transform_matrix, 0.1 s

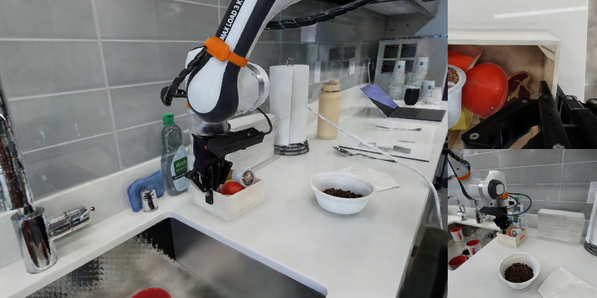R 539 37 40, 0 0 -100, 6 100 0, 5. Camera 100 453 370, 65 -69 -32, -74 -68 -4
matrix: -0.998 0.061 0.003 0.539 0.061 0.998 0.003 0.037 -0.002 0.003 -1.000 0.040; gripper: 0.005

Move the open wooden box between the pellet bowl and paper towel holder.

matrix: -0.998 0.061 -0.004 0.541 0.061 0.998 0.001 0.036 0.004 0.001 -1.000 0.040; gripper: 0.000
